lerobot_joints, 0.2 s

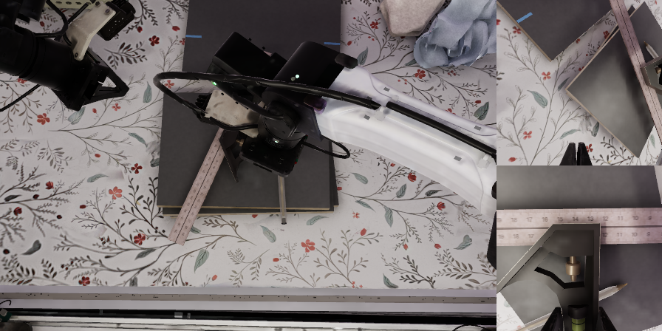R joints 56 127 109 -64 0 -13, 268 -18 78, 7 12 -99, 93 -38 2, 28. L joints -19 105 74 -42 33 18, 342 187 103, 6 -60 -80, -68 -61 41, 0. Camera -7 -1 875, 30 1 -95, 1 -100 -1
{"right_j1.pos": 55.6, "right_j2.pos": 126.6, "right_j3.pos": 108.5, "right_j4.pos": -64.3, "right_j5.pos": 0.4, "right_j6.pos": -13.3, "right_grip.pos": 29, "left_j1.pos": -18.8, "left_j2.pos": 104.8, "left_j3.pos": 74.0, "left_j4.pos": -41.8, "left_j5.pos": 33.2, "left_j6.pos": 18.3, "left_grip.pos": 0}

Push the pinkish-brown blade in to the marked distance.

{"right_j1.pos": 54.0, "right_j2.pos": 124.1, "right_j3.pos": 110.7, "right_j4.pos": -65.3, "right_j5.pos": -4.9, "right_j6.pos": -30.2, "right_grip.pos": 0, "left_j1.pos": -20.5, "left_j2.pos": 102.6, "left_j3.pos": 71.2, "left_j4.pos": -39.0, "left_j5.pos": 32.6, "left_j6.pos": 16.2, "left_grip.pos": 0}
